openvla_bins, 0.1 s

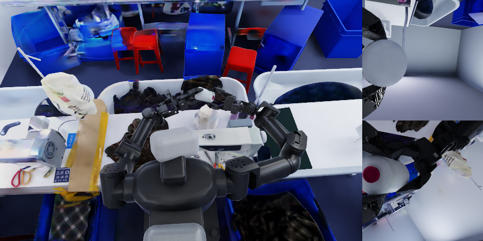R 152 -143 1211, -87 -32 38, 18 -92 -35, 66. L 132 -159 1225, 91 -41 4, -20 -52 -83, 72. Camera 1308, -2 -51 -86

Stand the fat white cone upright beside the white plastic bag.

128 128 128 128 128 128 158 129 129 128 128 128 128 254
